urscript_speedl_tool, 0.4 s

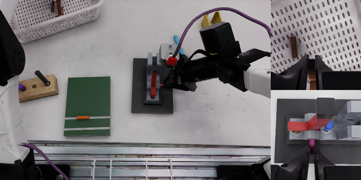R 82 620 256, -82 57 2, 3 0 100, 7. L -262 613 582, -2 82 56, 100 1 3, 12. Camera 690, -1 93 36, 100 1 0

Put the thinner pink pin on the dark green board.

speedl(in_tool([0.023, -0.030, -0.050, 0.02, -0.03, -0.02]), a=5) # right
rq_move(255) # right
speedl(in_tool([0.002, 0.000, -0.002, 0.01, 0.00, 0.01]), a=5) # left
rq_move(141) # left
